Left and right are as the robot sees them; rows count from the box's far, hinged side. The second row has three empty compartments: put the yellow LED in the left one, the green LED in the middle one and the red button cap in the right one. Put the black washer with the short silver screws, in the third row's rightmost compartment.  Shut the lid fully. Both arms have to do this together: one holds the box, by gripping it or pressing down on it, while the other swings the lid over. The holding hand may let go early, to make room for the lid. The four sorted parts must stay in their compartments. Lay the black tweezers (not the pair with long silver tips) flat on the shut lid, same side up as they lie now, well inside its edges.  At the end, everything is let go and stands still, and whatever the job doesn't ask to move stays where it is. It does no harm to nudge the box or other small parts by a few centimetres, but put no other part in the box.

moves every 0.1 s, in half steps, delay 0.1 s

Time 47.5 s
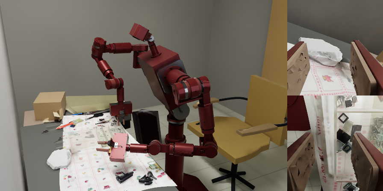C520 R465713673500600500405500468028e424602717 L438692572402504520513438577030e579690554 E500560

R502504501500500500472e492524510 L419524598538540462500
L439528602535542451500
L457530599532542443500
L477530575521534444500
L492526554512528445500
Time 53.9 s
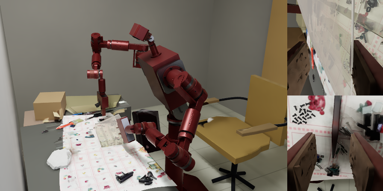C520 R430706697500600499467501595025e416601760 L466699627459544580528589465030e535663508 E500560

R490544499501508498500 L511520497492508516500
R499534502 L509514492496506511500
R502518501 L507506485498504506500
R502504501 L507498479
L509492473
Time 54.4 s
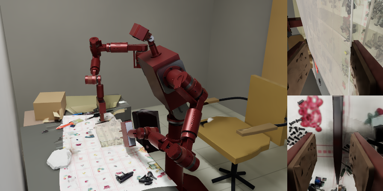C520 R430714697501600499470501596025e416607759 L469703624460544580518590460030e539661506 E500560

L508490469
L513480454
L517476442502498501500
L510484463500498500500
L507490477
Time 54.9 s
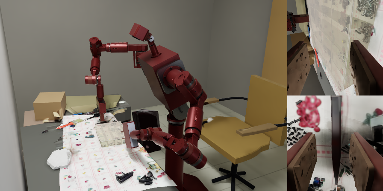C520 R429714697501600500470500595025e416607759 L473699613459543580518590461030e543651498 E500560

L509486473e570548517
L506490481494504504500e578568526
L503496492496504505500e582594538
Le585606541
Le585608543
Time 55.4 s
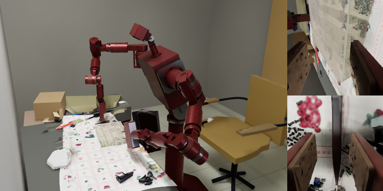C520 R429714697501600500470500595025e416607759 L474697611459543580518590460030e542644495 E500560

Le585608543
R499510502500500500494
R499518504500500500494
R499524504
R499526504
R499522502
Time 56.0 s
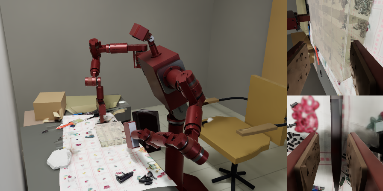C520 R429718697501600499470501596020e415610759 L474697611459543580518590460030e542644495 E500560

R500518500
R500510500
R500506500
R500502500500500500480
R500500500500500500480
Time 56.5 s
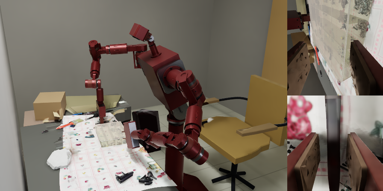C520 R429721698501600499471501596008e415611758 L474697611459543580518590460030e542644495 E500560

R500500500500500500492
R500500500500500500492
R500500500500500500492
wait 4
R500488500500500500505
R500474500
R500448500
R500428500
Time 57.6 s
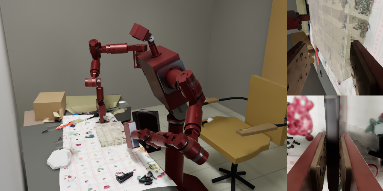C520 R429715698501600500470500595009e416608758 L474697611459543580518590460030e542644495 E500560

R505430485499488502500
R512440470499476502500
R522466446500458500500
R530490428500444500500
R541500414500432500500
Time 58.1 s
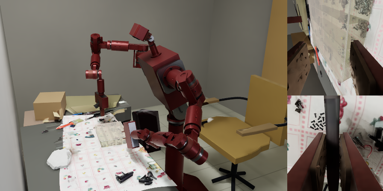C520 R432703690500600500447500585009e417601752 L474697611460543581518590460030e541644495 E500560

R544502403500424500500
R548502398500422500500e517510390
R546502399500422500500e525510392
R546502399500422500500
R548502400500422500500
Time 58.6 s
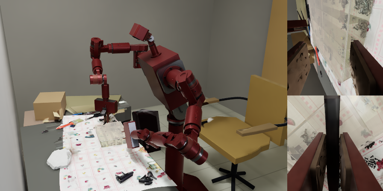C520 R445703661500600500402500519009e421605724 L474697611460543581518590460030e541644495 E500560

R543502413500432500500
R538502424500440500500
R526502445500458500500
R518502466500476500500
R509502484502488501500
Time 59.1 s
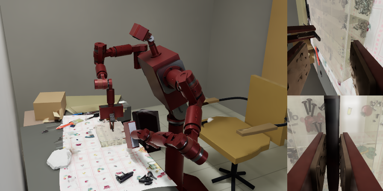C520 R453704643500600500405500469009e429609707 L474697611460543580518590460030e541644495 E500560

R501500496e501514498
Re496512505
hold
hold
hold
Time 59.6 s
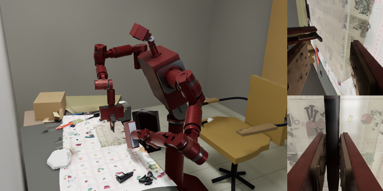C520 R454704642500600500405500468009e430612706 L474697611460543580518590460030e542644495 E500560

R500510500
R502522501
R502522501
R500518500e496528505
R500510500499500497514e496522507
R502502501499500497514
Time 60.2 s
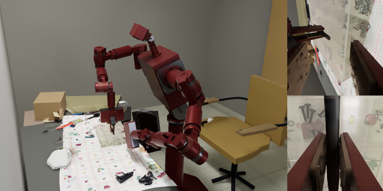C520 R454708642500600500405500468013e430615706 L474697611460543580518590460030e542644495 E500560

hold
hold
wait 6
R500490500
R500480500
R499460504
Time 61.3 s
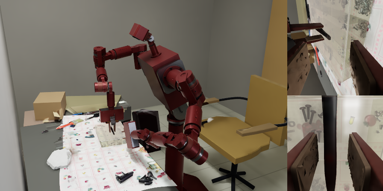C520 R454706642500600500405500468022e429614708 L474697611460543580518590460030e542644495 E500560

R497442510
R491446535
R486456554e472476552
R479464571e467480567
R478470585
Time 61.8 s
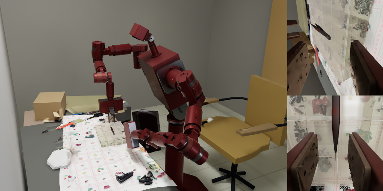C520 R452694651500600500405500468022e425607715 L474697611460543580518590460030e542644495 E500560

R479474577
R481478563
R488486544
R493492527
R496496511
